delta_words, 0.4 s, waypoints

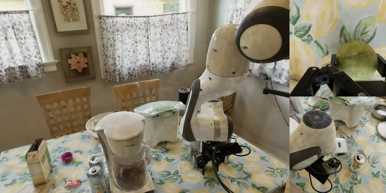R 254 642 666, 2 100 -4, -97 1 -23, 66. Camera 679, -2 36 93, 100 6 0

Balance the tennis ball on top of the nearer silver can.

R right 51 up 158 away 60 tipaway 2 tipleft 1 close 18
